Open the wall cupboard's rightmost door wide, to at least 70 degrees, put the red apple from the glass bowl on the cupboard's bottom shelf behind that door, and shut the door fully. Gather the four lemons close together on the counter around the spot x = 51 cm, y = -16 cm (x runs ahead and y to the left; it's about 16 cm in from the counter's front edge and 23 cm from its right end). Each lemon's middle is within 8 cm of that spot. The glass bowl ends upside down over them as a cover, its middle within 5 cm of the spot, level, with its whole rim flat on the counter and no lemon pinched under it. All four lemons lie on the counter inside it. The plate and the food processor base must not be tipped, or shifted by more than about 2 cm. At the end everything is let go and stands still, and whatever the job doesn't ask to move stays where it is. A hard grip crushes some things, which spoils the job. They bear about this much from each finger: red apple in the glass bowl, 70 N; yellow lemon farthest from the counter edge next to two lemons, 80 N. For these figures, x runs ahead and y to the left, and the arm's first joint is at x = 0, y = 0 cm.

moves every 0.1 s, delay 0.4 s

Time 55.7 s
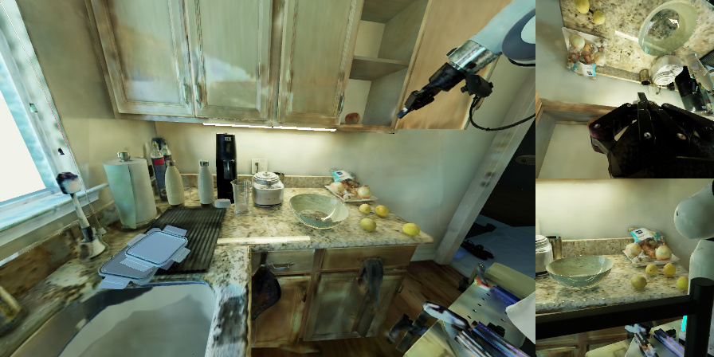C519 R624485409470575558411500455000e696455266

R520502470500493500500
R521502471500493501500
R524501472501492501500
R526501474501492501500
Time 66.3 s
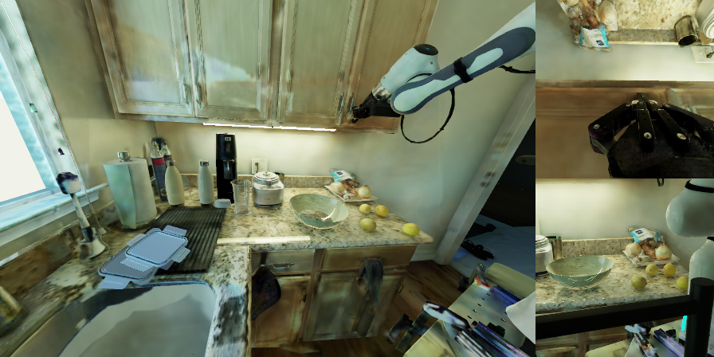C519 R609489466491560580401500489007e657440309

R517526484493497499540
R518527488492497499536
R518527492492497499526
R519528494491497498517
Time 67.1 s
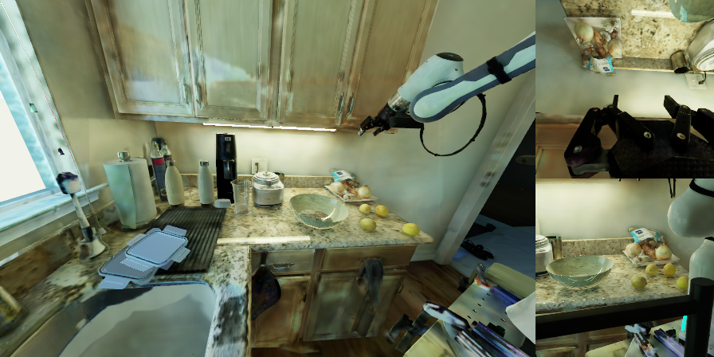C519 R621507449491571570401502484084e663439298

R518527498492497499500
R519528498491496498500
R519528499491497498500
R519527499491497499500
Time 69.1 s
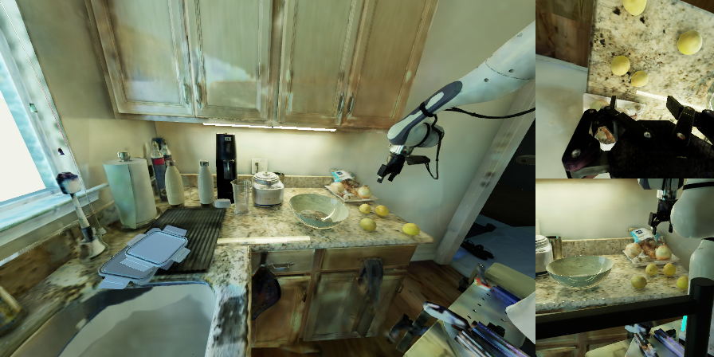C519 R660569446497599514407502463088e654447334

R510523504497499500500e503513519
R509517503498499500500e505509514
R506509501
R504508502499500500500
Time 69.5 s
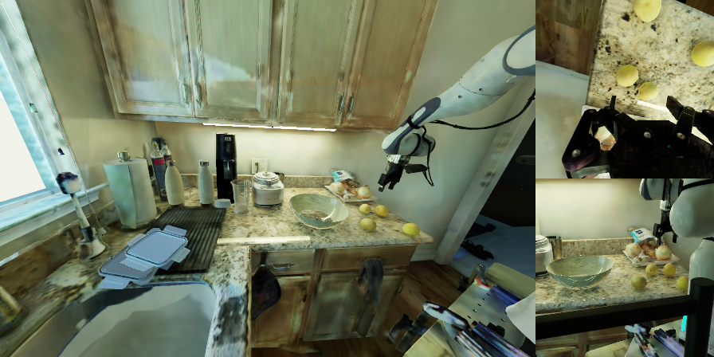C519 R666582446499600506408502460088e651453343

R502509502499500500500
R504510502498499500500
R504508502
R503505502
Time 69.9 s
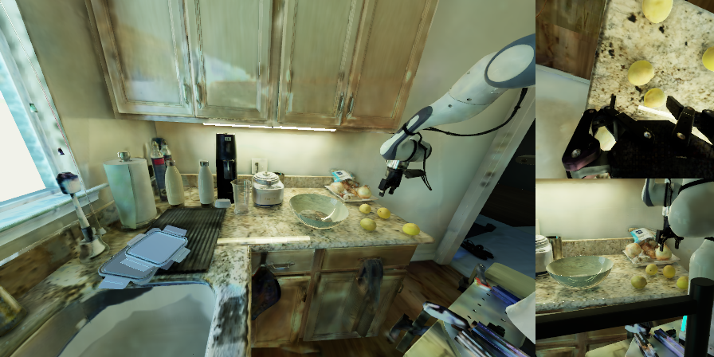C519 R669589447499600503409501459088e651457349

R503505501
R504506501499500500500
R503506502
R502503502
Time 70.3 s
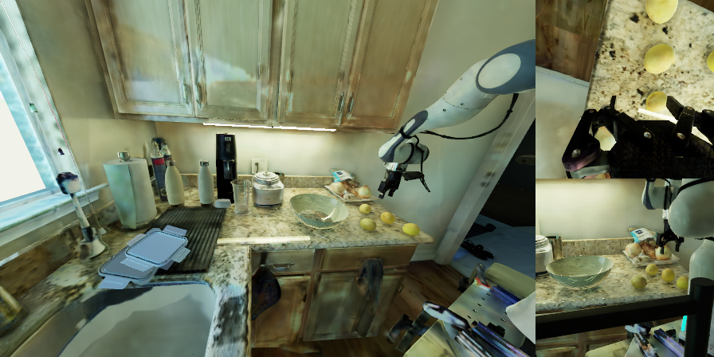C519 R670592447500600500409500459088e651459352

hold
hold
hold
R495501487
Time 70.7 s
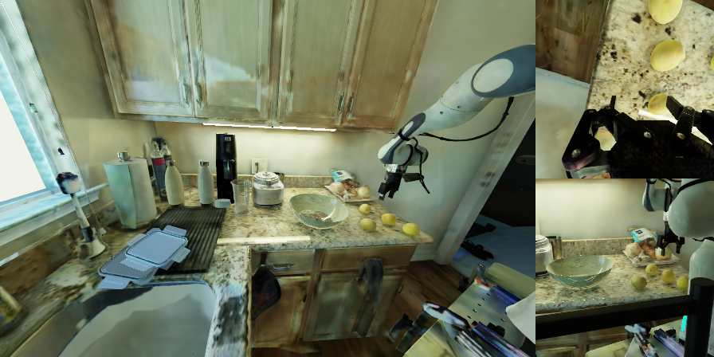C519 R671595447500600499409500459088e651460354

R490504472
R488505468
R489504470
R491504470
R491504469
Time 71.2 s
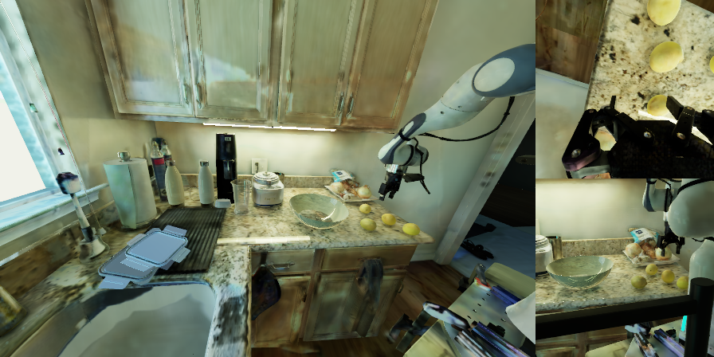C519 R670595444500600499409499458088e651460352

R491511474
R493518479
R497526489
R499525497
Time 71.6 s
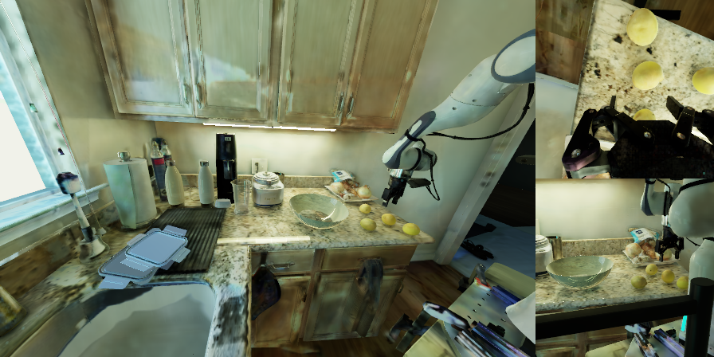C519 R666597431499600499409499458088e651455346

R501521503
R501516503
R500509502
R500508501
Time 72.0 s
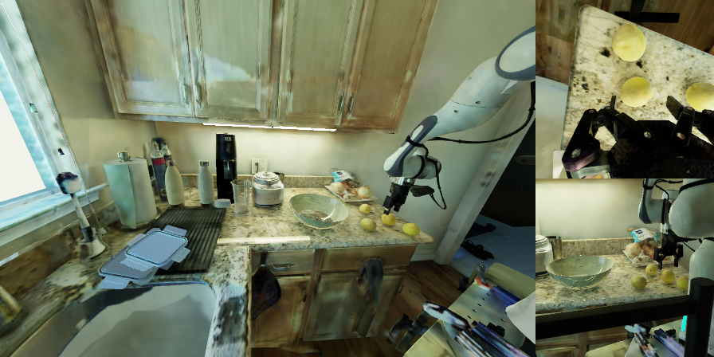C519 R663605424500600499409500459088e650455346

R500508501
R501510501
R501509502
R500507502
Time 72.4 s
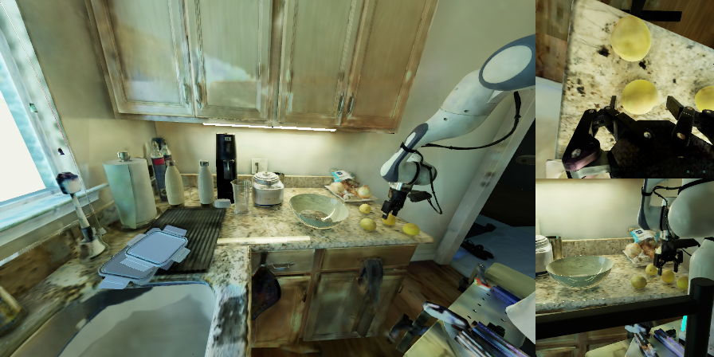C519 R664611424500600499409500459088e649458351

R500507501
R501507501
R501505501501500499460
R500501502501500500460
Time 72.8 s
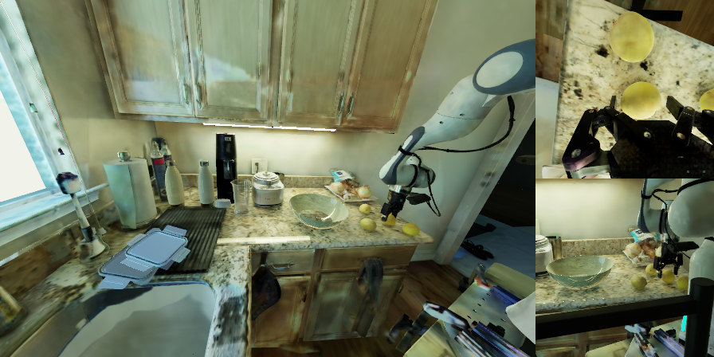C519 R664614424500600499409500459088e648460353

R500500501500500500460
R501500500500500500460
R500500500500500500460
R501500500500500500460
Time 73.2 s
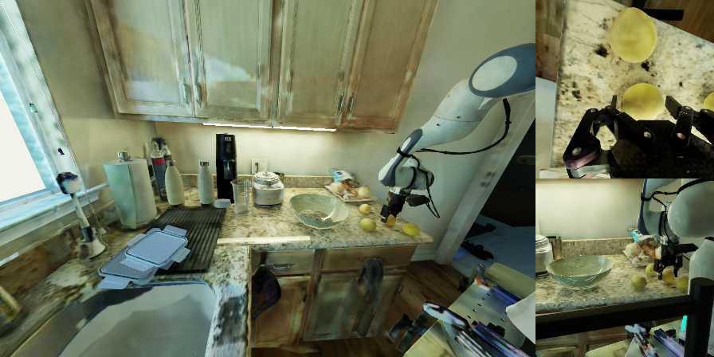C519 R664616424500600500409500458079e648461354

R501500500500500500460
R501500500500500500460
hold
hold
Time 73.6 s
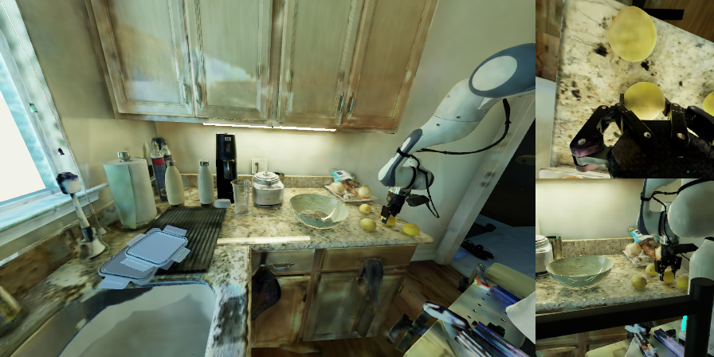C519 R663616424500600500409500458062e648461354

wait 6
R498486500500502500490
R497471500500503500490
R490470497500510500490
R486480495499516500490
R485496495499518499490
R484498498500518499490
